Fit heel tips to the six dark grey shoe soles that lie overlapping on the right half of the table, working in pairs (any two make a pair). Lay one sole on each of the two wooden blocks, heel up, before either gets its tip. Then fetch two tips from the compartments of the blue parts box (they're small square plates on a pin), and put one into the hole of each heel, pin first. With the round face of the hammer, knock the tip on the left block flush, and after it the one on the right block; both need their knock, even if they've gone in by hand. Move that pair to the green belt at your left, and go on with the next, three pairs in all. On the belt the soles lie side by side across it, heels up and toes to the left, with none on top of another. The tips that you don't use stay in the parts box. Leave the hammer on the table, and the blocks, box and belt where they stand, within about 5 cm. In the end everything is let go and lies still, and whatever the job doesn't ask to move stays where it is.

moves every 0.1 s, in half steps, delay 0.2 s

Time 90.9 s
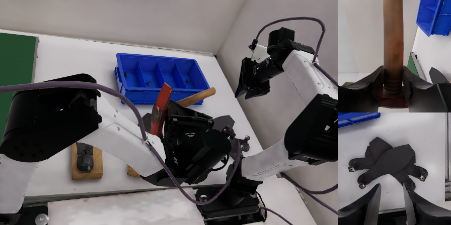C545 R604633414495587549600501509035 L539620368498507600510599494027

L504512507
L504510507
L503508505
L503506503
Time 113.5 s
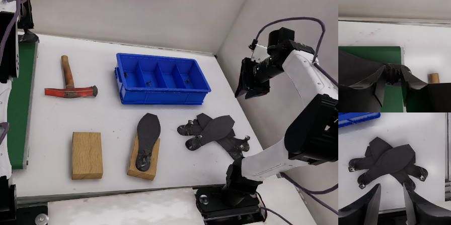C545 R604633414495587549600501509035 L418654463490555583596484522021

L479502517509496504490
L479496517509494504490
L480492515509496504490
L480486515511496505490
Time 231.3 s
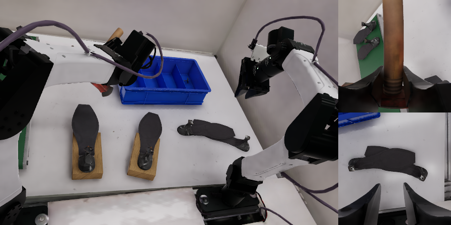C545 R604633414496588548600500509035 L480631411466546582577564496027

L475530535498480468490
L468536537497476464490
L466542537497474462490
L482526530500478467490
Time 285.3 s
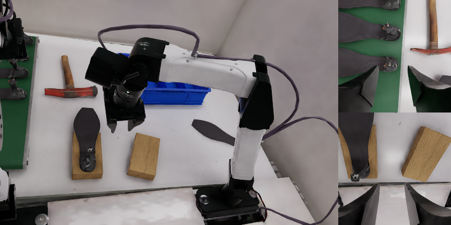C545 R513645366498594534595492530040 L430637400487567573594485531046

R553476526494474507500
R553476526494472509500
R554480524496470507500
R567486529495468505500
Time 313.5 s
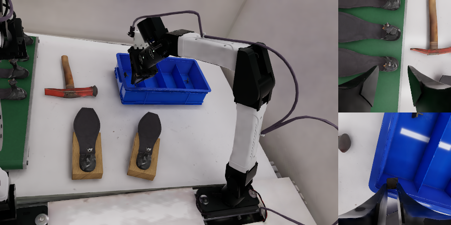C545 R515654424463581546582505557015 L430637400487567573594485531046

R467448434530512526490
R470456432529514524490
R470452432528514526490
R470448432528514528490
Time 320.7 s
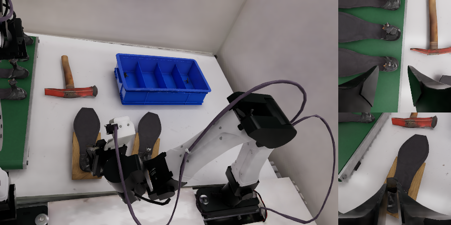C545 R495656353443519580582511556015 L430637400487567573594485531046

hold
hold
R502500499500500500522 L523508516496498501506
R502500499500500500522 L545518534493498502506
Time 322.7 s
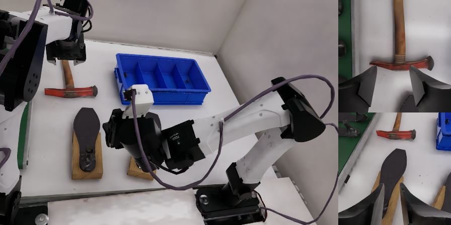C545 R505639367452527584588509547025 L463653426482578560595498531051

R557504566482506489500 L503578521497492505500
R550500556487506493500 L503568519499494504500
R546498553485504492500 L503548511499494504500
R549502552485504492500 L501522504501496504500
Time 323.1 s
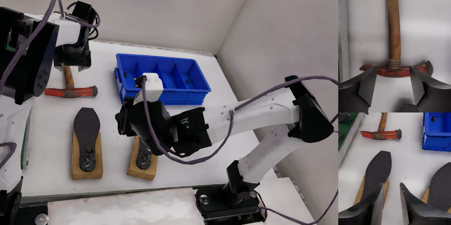C545 R513639377458533584590508542025 L464662428481580557594499533051

R558504564482506489500 L500506506503496503500
R548500554485504492500 L501508502
R545498549485502492500 L500510500
R545502549486502490500 L500510498
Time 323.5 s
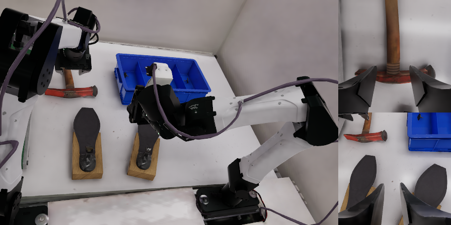C545 R520640386464540584593508535025 L464663429480580557594499533051

R554502561484504490500 L499510498
R547498549488502491500 L497510497
R544494546487500493500 L497510497
R543490548487500495500 L499506498
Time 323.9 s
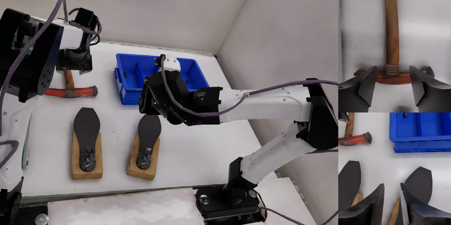C545 R528642396472548583596507529025 L464664429479579557594500534051

R550490562485502494500
R539484551488502497500
R533476548488498499500
R528470551489498501500
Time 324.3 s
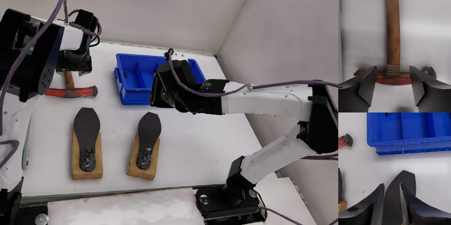C545 R536645404479555581597504523025 L464664429478579557594501535051

R537470565487500501500
R529472555492502500500
R528478553490498499500
R528486553486498497500
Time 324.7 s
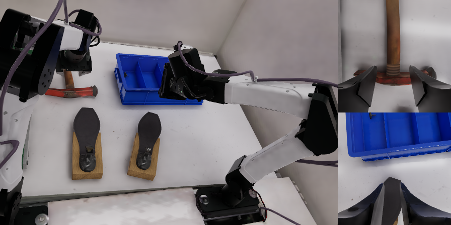C545 R543643413483559579598505517025 L464664429478579557594501535051

R538490568485500496500
R531486555488500497500
R530486553488498499500
R532486554486498498500
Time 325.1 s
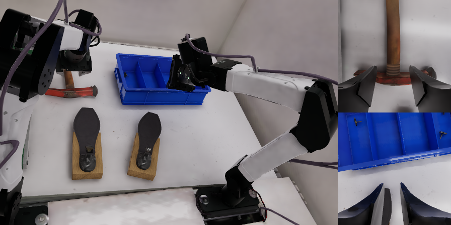C545 R550643422489565575599504512025 L464664429478579557594501535051

R538484570486502498500
R533484556490502499500
R532488554490500499500
R534488554487500501500
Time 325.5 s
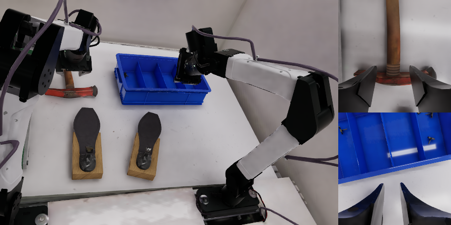C545 R556643431494570571600503506025 L464664429478579557594501535051

R542484571485502500500
R537484559489502501500
R536486553488500499500
R536488553487500501500
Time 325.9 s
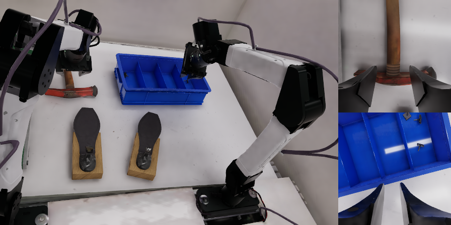C545 R563644440498575567600502501025 L464664429478579557594501535051

R542484569485502500500
R539486556489502501500
R541498550485504500500
R539506547482504499500
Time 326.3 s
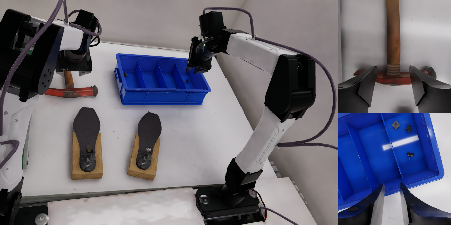C545 R569644449501579562600501496025 L464664429478579557594501535051

R540508560479506501500
R539536549476504498500
R532560527474500497500
R519570507474494497500
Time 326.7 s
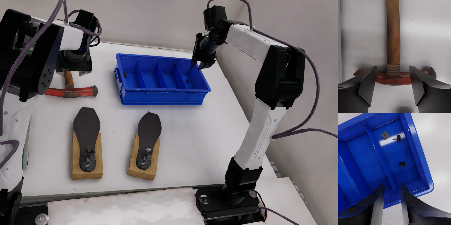C545 R574647458506584554600500490025 L464664429478579557594501535051

R509550504480492499500
R504534507485492500500
R501520511491494502500
R501518511493496502500
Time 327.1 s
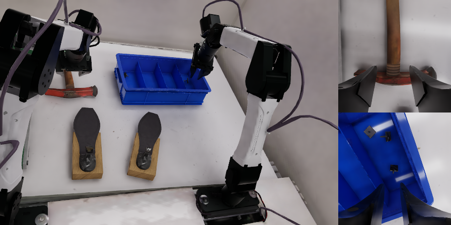C545 R577660458508590542599495491025 L464664429478580557594501535051

R502520507493496502500
R502518507493496502500
R504510509495496503500
R504506509
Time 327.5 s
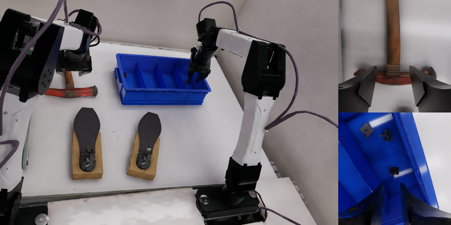C545 R577666458509592538599493492025 L464664429478579557594501535051

R504504509497496503500
R504504509497496503500
R504508509495498503500
R503502511
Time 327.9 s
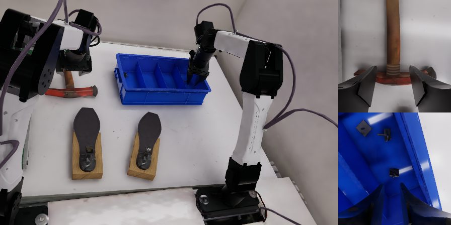C545 R577668458510593536599493492025 L464664429478579557594501535051

R503496511
R504488509
R504486509
R504484509
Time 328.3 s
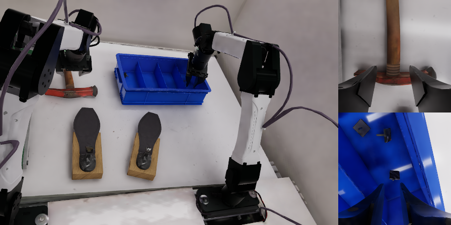C545 R577670458510593534599492492025 L464664429478579557594501535051

R504486509
R504488509
R503494503
hold
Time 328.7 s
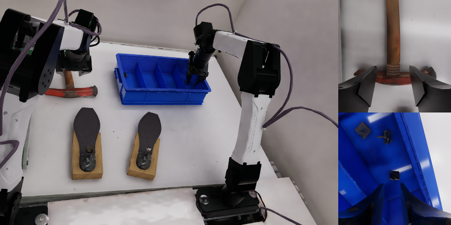C545 R577668459509593535599494492025 L464664429478579557594501535051

R497502497
hold
hold
hold
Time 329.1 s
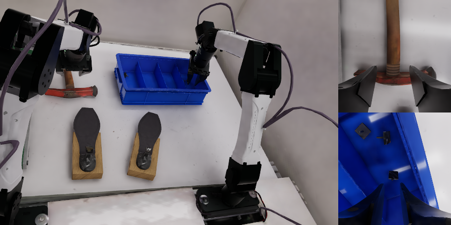C545 R577668459508594534600494493025 L464664429479579557594501535051

R500514498498500500500
R501524496496500499500
R501532494494500499500
R501530494494500499500
R501526494494500499500
R501524494
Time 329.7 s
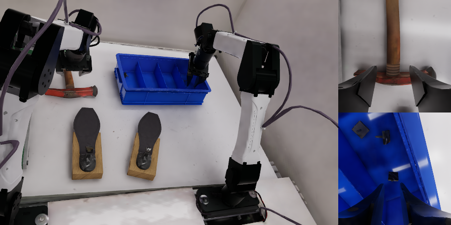C545 R577671458509594532600493493025 L464664429479579557594501535051

R501520494496500499500
R501522494496500499500
R501524494494500499500
R504526493
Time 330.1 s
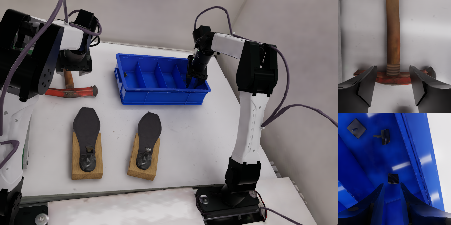C545 R578673458509595530600493493025 L464664429479579557594501535051

R503518495
R501510496
R502506499
R502506499
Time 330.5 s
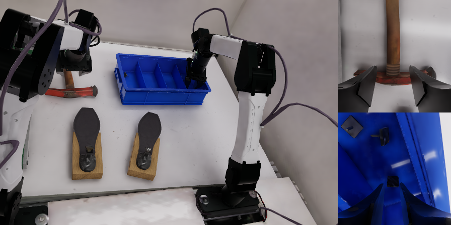C545 R578676457509595528599492494025 L464664429479579557594501535051

R502506499
R502506499
R502506499
R500506498
R503506497
R501504496
R501504496
hold
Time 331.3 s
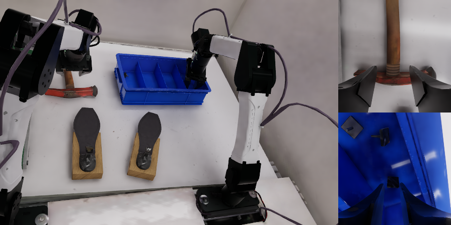C545 R578676457509595528600492494025 L464664429479579557594501535051

R502500499500500498475
R502500499500500498475
R502498500500500498485
R502496500500500498486
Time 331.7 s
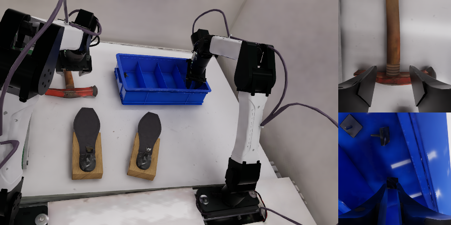C545 R578677457509596528600492494015 L464664429479579557594501535051

R502496500500500498486
R500500500
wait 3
R502498500
R504496501
R500458508510500501490
R496422515519500505490
R492386523530500506490
R488354530537500509490
R485334535543500511490
R485332535543502511490
R488374530533502508490
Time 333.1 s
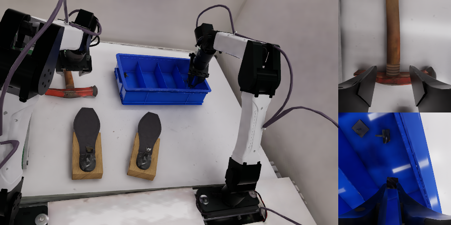C545 R577665459507592538600495493015 L464664429479579557594501535051

R490410522523502506490
R491442512515500504490
R492456508512500503490
R492456508512500503490
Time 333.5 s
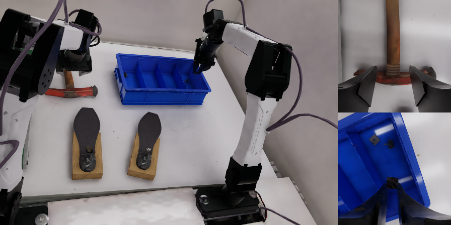C545 R577655462505589546600498493015 L464664429479579557594501535051

R492456508512500503490
R492456508512500503490
R492460508512500503490
R492470506507500504490
R497488503
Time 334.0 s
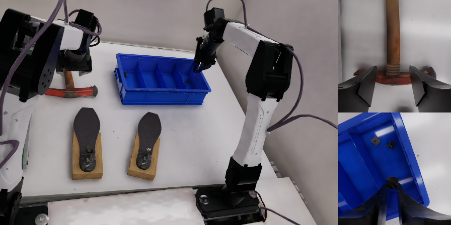C545 R576651462505587549600499493015 L464664429479579557594501535051

R500504502
R500514498
R500514498
R500514498
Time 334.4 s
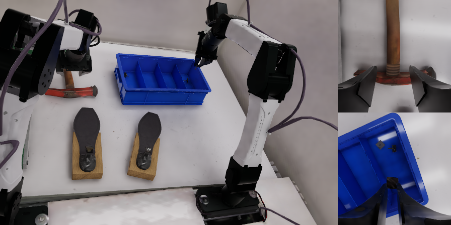C545 R576648463504585552600500492015 L464664429479579557594501535051

R500514498
R500514498
R500512498
R500512498
R500512498
R500512498
R498510500
R498510500
R498510500
R500504500
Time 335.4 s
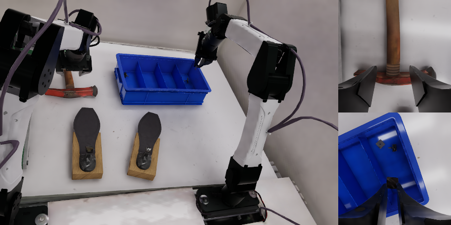C545 R576648463504586551600500493015 L464664429479579557594501535051

hold
hold
R489496472507494498490 L500516500
R477494445513490497490 L500530500
R469490420519484497490 L500544500
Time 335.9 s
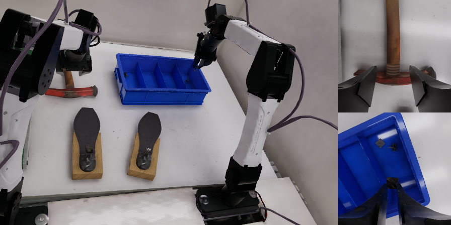C545 R575650463504586550600500493015 L464664429479579557594501535051

R467462442525486498490 L499548498
R467440461537484499490 L500556494
R470442465539486500490 L500556494
R472464441536484497490 L499554496
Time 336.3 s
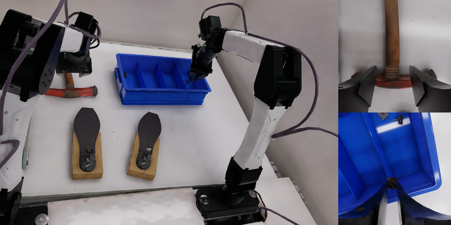C545 R570652448500585553600500501015 L464668429479579557594500535051

R476468455528486495490 L499546496
R474462458532486498490 L499548498
R476462457533486498490 L500548498
R475470436534484496490 L499554496
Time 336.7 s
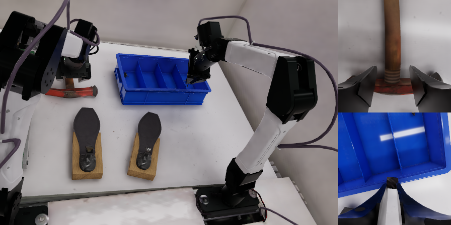C545 R566650439496581559600499508015 L464672429479579557594500535051

R479468451530488497490 L500550494
R476464457533488500490 L500538494
R478468455533490500490 L500524494
R476476434532486498490 L500518494
